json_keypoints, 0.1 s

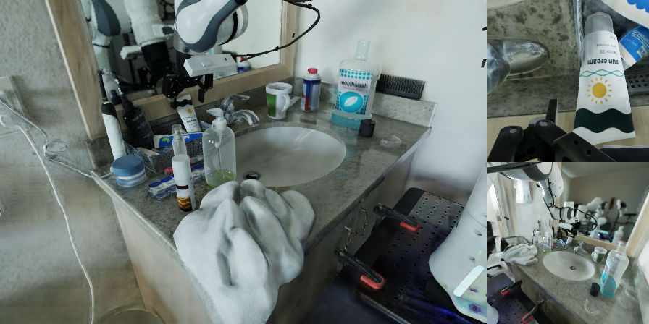R 751 47 110, 28 -1 -96, 12 99 2, 88. Camera 60 535 392, 60 -62 -50, -73 -68 -2
{"arm": {"points": [717.2, 48.5, 225.0, 744.4, -6.3, 108.6, 756.8, 100.5, 110.9]}}

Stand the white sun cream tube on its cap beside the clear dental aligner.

{"arm": {"points": [726.8, 49.4, 207.4, 753.3, -5.7, 91.0, 768.7, 100.7, 93.8]}}
